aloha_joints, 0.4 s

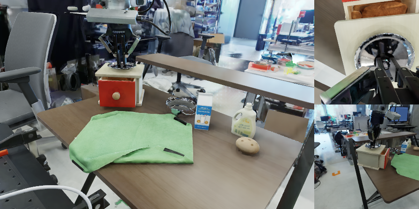R joints 5 40 18 -94 -14 141 -11, 680 259 141, 13 10 -99, -63 78 -1, 17. Camera 245 -346 311, 65 64 -41, 71 -70 4
[0.080, 0.694, 0.314, -1.644, -0.248, 2.466, -0.191, 0.19]

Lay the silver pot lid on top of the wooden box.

[0.067, 0.715, 0.330, -1.624, -0.245, 2.473, -0.206, 0.00]
